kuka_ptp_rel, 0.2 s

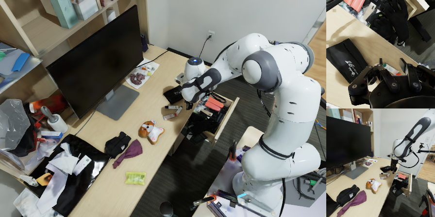R joints -44 25 18 -130 -14 153 -56, 482 -217 49, -1 1 -100, -68 74 1, 50. Camera 158 441 1056, 35 -45 -82, -79 -61 0

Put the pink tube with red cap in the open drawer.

PTP_REL {A1 2.07, A2 0.42, A3 0.93, A4 0.24, A5 -0.73, A6 0.13, A7 -0.25}
GRIP(50.2)
